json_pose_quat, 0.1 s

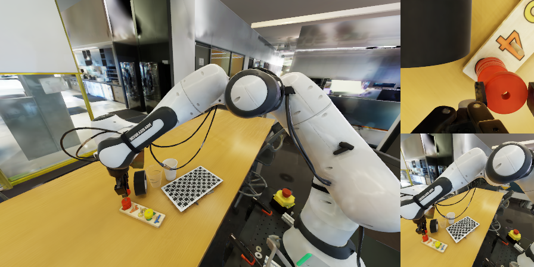R 636 341 111, 0 -2 -100, -88 47 -1, 36. Camera 108 450 609, 60 -67 -43, -74 -68 3
{"arm": {"position": [0.636, 0.341, 0.111], "rotation": [0.005, 0.514, -0.858, 0.007], "gripper": 0.036}}

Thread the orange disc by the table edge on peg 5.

{"arm": {"position": [0.640, 0.348, 0.090], "rotation": [0.001, 0.515, -0.857, -0.001], "gripper": 0.000}}
